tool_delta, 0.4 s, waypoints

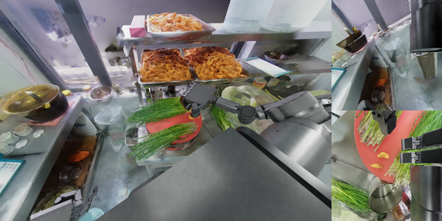R 161 522 471, 15 99 7, 6 6 -100, 37, tips -109 -49 144, -117 -86 143, -96 -106 145, -52 -80 41, -35 -101 41. L -520 716 38, -68 36 64, 69 3 72, 168, tips -105 4 160, -204 186 113, -181 211 113, -46 83 41, -28 103 40. Base. Head -32 48. Camera 776, 0 74 67, 100 0 0

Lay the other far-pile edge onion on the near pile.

done
